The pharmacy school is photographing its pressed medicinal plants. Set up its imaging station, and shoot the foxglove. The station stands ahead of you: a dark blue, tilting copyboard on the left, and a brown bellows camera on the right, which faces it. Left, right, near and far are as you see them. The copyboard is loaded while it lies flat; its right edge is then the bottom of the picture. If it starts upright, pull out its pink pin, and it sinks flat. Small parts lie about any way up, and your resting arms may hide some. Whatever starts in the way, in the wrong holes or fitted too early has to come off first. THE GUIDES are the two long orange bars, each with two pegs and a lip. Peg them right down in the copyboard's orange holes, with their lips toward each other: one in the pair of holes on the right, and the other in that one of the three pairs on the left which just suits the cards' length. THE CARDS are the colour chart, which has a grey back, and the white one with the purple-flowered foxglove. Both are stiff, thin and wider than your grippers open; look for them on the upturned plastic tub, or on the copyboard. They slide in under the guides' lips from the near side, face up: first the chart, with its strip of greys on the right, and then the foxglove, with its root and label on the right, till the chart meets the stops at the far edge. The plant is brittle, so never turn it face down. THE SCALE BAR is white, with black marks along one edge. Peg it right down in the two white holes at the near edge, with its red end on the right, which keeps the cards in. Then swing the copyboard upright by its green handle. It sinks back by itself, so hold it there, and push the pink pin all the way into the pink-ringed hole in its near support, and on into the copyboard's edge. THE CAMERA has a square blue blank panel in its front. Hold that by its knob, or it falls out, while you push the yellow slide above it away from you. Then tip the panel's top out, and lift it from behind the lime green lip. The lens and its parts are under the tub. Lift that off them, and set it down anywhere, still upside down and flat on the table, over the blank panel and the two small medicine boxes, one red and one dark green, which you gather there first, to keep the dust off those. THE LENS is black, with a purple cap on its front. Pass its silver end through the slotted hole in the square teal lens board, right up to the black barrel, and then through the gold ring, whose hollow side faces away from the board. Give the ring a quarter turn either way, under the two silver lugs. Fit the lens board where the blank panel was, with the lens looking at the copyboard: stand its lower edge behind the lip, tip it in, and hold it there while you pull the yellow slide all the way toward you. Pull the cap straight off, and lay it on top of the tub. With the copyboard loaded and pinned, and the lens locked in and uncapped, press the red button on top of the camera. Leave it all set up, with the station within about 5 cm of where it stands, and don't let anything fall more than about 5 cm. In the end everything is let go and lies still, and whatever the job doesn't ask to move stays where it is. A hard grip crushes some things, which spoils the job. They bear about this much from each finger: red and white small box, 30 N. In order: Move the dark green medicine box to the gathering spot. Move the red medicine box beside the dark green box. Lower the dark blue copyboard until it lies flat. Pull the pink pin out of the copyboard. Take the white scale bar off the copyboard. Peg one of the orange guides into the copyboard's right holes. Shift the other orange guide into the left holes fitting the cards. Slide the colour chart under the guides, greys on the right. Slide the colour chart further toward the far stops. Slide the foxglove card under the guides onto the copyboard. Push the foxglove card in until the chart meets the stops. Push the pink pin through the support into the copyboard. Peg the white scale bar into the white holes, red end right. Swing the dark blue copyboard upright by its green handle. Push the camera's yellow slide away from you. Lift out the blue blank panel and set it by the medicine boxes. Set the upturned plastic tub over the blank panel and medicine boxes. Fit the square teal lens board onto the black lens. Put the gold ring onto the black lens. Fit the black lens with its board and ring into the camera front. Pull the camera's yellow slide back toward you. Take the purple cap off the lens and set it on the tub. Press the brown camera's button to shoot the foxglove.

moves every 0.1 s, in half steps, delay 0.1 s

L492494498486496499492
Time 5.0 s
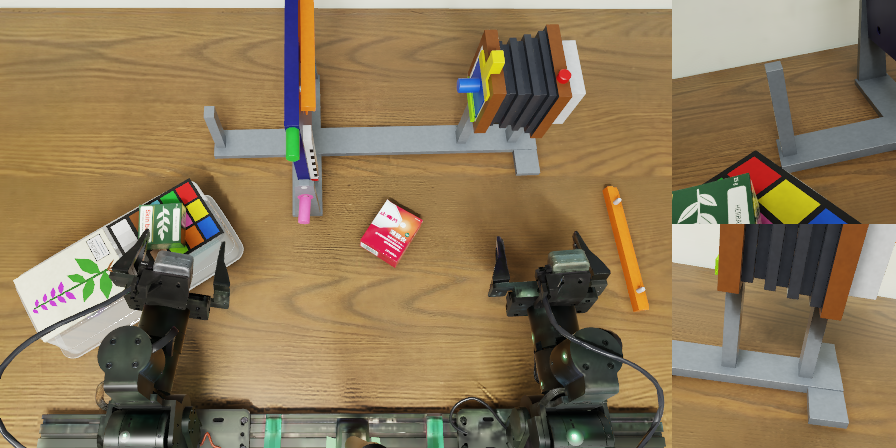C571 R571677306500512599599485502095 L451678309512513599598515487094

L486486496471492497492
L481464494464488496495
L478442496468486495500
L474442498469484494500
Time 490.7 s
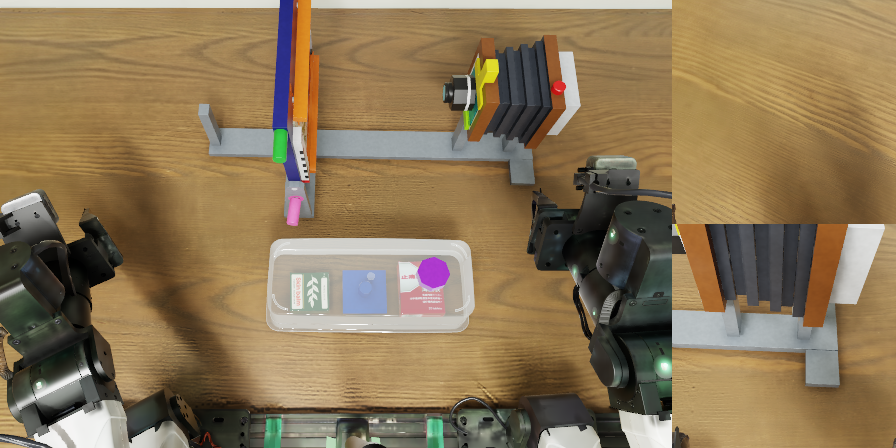C571 R571654311503555584600497498059 L414664308464550579591501542070

R491496487521498505500
R488488490521498505500
R488482495518498504500
R491480496518498504500
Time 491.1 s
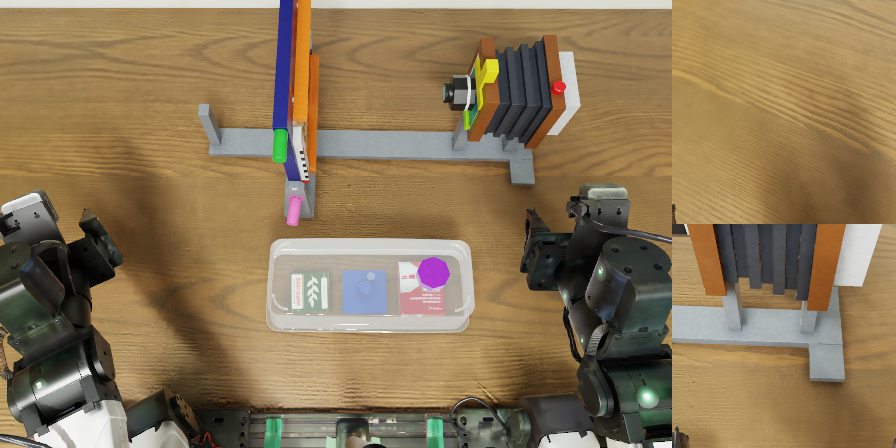C571 R570659307503550586600497498059 L414664308464550579591501542070

R494478497518498504500
R493478495518498504500
R491478496518498504500
R490474498516498505500
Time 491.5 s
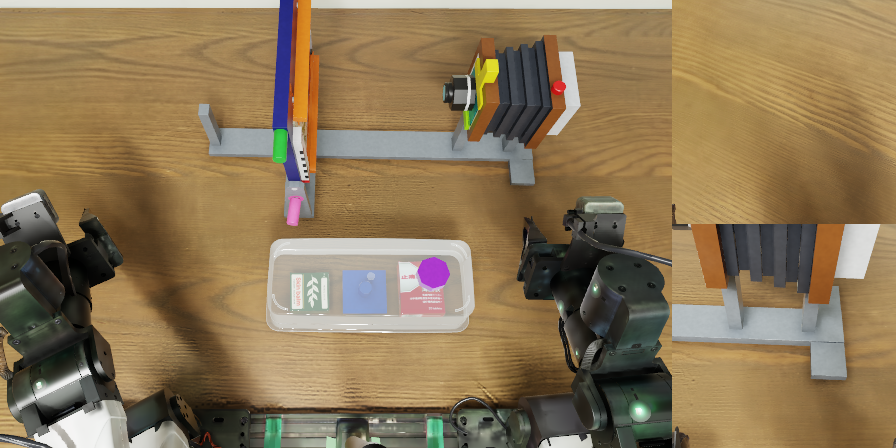C571 R570662306502547588600498498059 L414664308464550579591501542070

R492468502514498506500
R494464506514498504500
R492464506514498504500
R491464505514498504500
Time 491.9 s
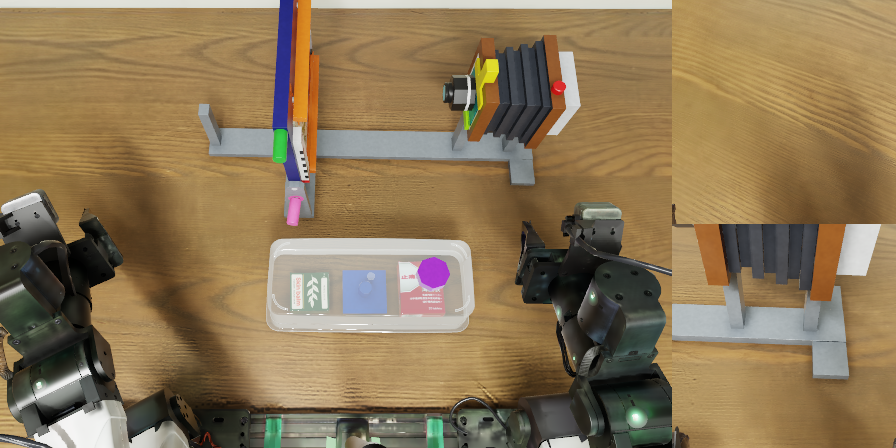C571 R570663305502546589600498499059 L414664308464550579591501542070

R491466505514498504500
R495470503511498503500
R496478502506500503500
R496482502
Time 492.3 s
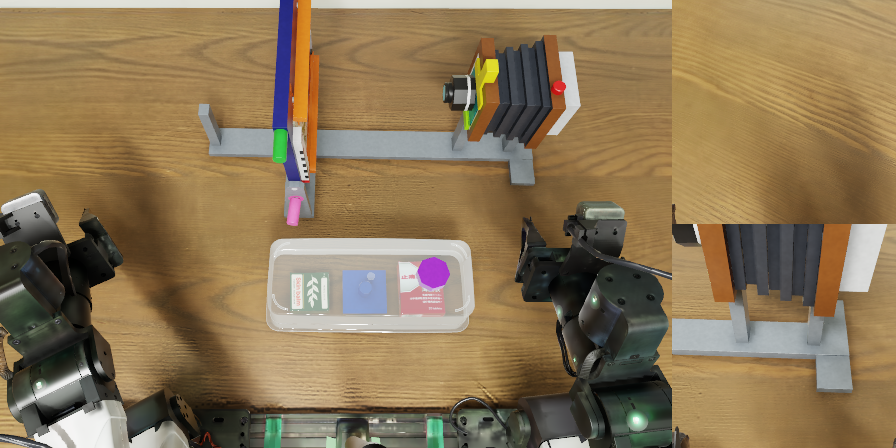C571 R569661305501543590600499499059 L414664308464550579591501542070

R496482502
R499482503
R501484502
R501490502
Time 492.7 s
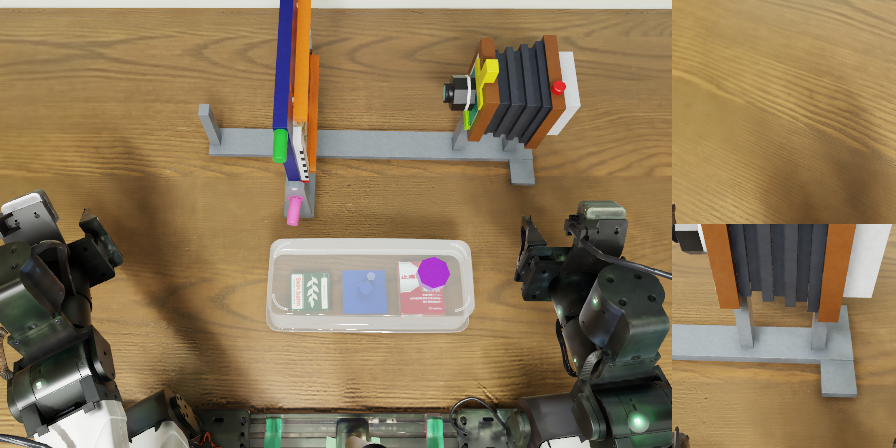C571 R569659306501542591600500499059 L414664308464550579591501542070

hold
hold
hold
hold
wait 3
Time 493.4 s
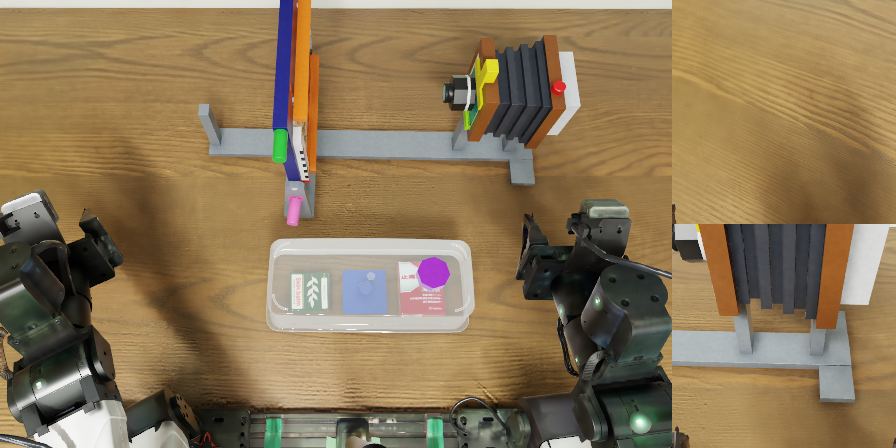C571 R569658306501541591600500499059 L414664308464550579591501542070

hold
hold
hold
hold
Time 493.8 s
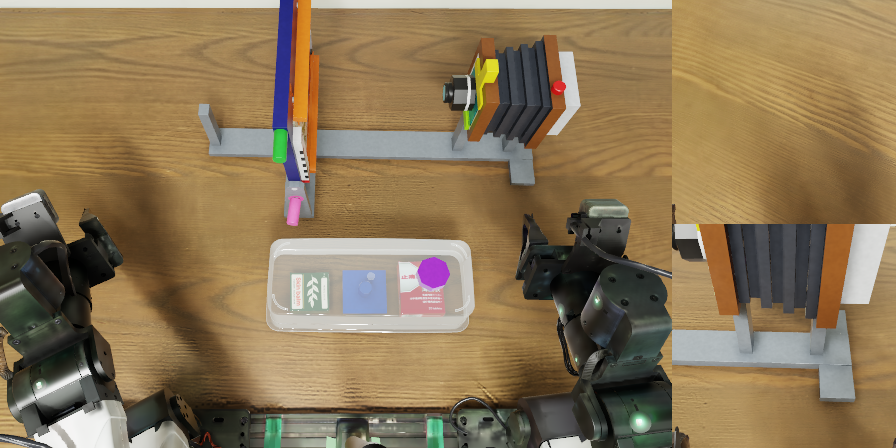C571 R569658306501541591600500499059 L414664308464550579591501542070

hold
hold
hold
